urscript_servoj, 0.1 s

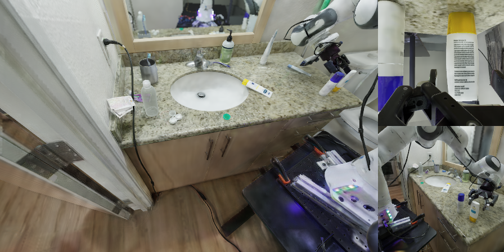R joints -21 53 -22 -76 -23 75 141, 315 -441 88, -91 -1 -42, 0 -100 2, 71. Camera 148 584 495, 53 -34 -78, -51 -86 3
servoj([-0.3698, 0.9317, -0.3910, -1.3208, -0.4026, 1.3150, 2.4536])
rq_move(48)

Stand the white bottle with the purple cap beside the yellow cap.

servoj([-0.2969, 0.7554, -0.3802, -1.4690, -0.4767, 1.3676, 2.3927])
rq_move(46)
